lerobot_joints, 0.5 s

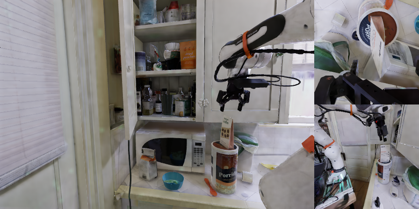R joints -12 -31 -21 -129 -9 116 -4, 280 383 430, 11 23 -97, -90 43 0, 88. Camera -427 -79 551, 52 85 -11, 85 -52 -1
{"j1.pos": -12.0, "j2.pos": -30.5, "j3.pos": -21.4, "j4.pos": -128.5, "j5.pos": -8.6, "j6.pos": 115.9, "j7.pos": -4.3, "grip.pos": 100}

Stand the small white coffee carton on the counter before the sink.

{"j1.pos": -12.0, "j2.pos": -30.1, "j3.pos": -21.6, "j4.pos": -127.9, "j5.pos": -8.6, "j6.pos": 116.0, "j7.pos": -4.9, "grip.pos": 100}
